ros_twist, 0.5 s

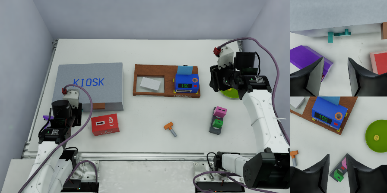R 316 -278 246, 66 25 -71, 38 -92 3, 30. L 219 336 112, 75 14 -64, 2 -98 -20, 43. Camera -166 6 976, 49 0 -87, 1 -100 0

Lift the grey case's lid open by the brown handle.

right_twist: {linear: {x: 0.101, y: 0.035, z: -0.047}, angular: {x: 0.04, y: 0.00, z: 0.45}}
right_gripper: {position: 0.000}
left_twist: {linear: {x: -0.025, y: -0.045, z: 0.020}, angular: {x: 0.33, y: 0.02, z: -0.35}}
left_gripper: {position: 0.044}
